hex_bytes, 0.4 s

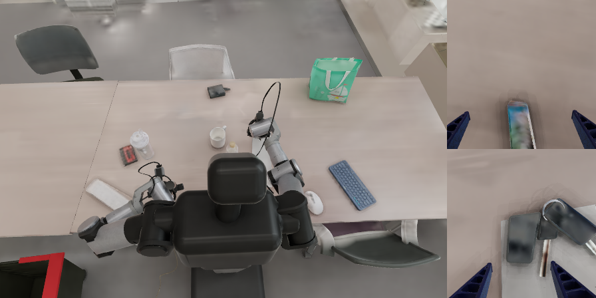R 207 1269 752, 3 89 45, 100 0 -8, 57. L -272 1217 402, -10 91 39, 97 0 25, 102. Camera 1309, 1 89 46, 100 -1 0

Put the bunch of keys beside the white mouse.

8077FD91D7FE7F98027D3800800800800800800004
